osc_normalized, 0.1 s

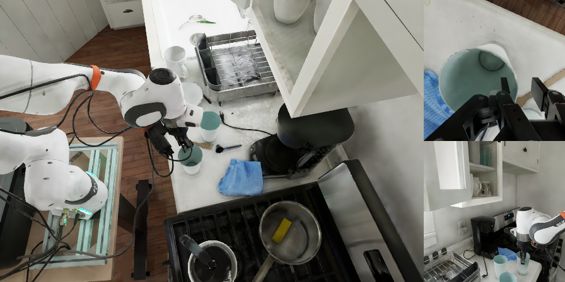R 395 106 123, 8 -12 -99, -52 84 -14, 33. Camera 457 -324 1017, 4 45 -89, 100 -7 1

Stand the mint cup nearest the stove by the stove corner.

[0.000, 0.000, 0.000, 0.000, 0.000, 0.000, 0.28]
